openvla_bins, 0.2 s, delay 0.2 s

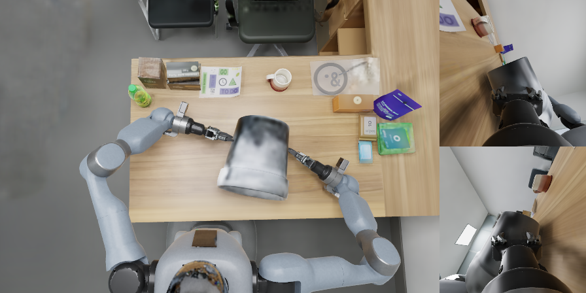R 279 11 1202, -85 -52 -6, 2 -15 99, 80. L 51 -31 1197, 96 28 1, -4 17 -98, 80. Camera 2089, 0 -11 -99

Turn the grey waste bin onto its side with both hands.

128 128 128 128 128 128 194 128 128 128 128 128 128 193
